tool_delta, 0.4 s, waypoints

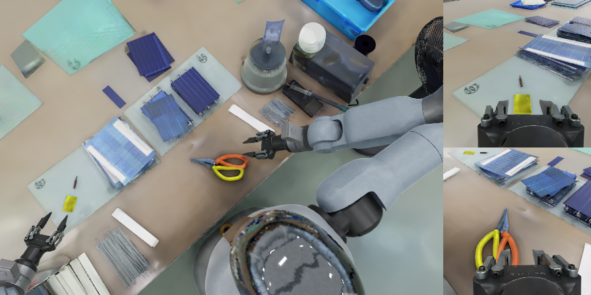R 79 1088 299, -70 71 6, 9 0 100, 38. L -531 1114 78, 16 54 82, 98 0 -19, 53. Camera 1176, 0 96 27, 100 0 0

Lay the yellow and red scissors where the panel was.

done
